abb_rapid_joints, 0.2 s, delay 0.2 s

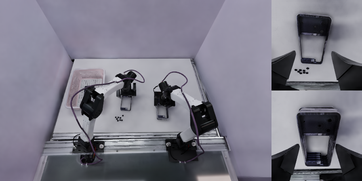R joints 20 89 56 -43 6 23, 266 -210 51, 26 -1 -96, -6 -100 -1, 91. L joints -36 120 96 -54 -8 -36, 346 55 55, 26 -1 -97, 0 -100 1, 91. Camera -158 5 961, 52 -2 -85, -3 -100 1
T_ROB_R: MoveAbsJ [19.8,88.9,55.7,-42.6,5.7,23.0], vmax, fine, tool0;
T_ROB_R: g_MoveTo 91.3;
T_ROB_L: MoveAbsJ [-36.1,120.0,96.4,-53.8,-8.3,-35.8], vmax, fine, tool0;
T_ROB_L: g_MoveTo 91.2;

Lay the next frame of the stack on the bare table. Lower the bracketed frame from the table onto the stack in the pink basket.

T_ROB_R: MoveAbsJ [19.8,88.9,55.7,-42.5,5.7,23.0], vmax, fine, tool0;
T_ROB_R: g_MoveTo 91.6;
T_ROB_L: MoveAbsJ [-36.2,121.0,94.5,-51.7,-9.0,-36.3], vmax, fine, tool0;
T_ROB_L: g_MoveTo 91.6;
